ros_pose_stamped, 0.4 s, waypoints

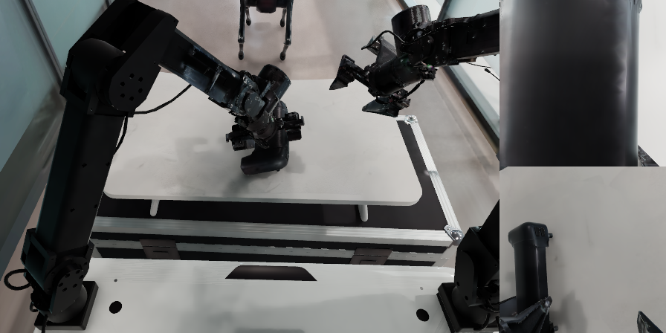R 407 -180 154, 48 40 -78, -10 -86 -50, 86. L 393 -22 38, 45 -28 -85, -3 -95 30, 79. Camera -198 33 619, 66 -1 -75, 1 -100 1
right_pose: {position: {x: 0.4067, y: -0.1801, z: 0.1544}, orientation: {x: -0.937, y: 0.114, z: -0.227, w: 0.241}}
right_gripper: {position: 0.0863}
left_pose: {position: {x: 0.3925, y: -0.0222, z: 0.0385}, orientation: {x: 0.961, y: 0.021, z: 0.231, w: 0.149}}
left_gripper: {position: 0.0794}

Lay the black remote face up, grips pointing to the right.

right_pose: {position: {x: 0.4121, y: -0.1650, z: 0.1578}, orientation: {x: -0.885, y: 0.161, z: -0.216, w: 0.380}}
right_gripper: {position: 0.0878}
left_pose: {position: {x: 0.3930, y: -0.0279, z: 0.0865}, orientation: {x: 0.936, y: 0.055, z: 0.199, w: 0.286}}
left_gripper: {position: 0.0383}
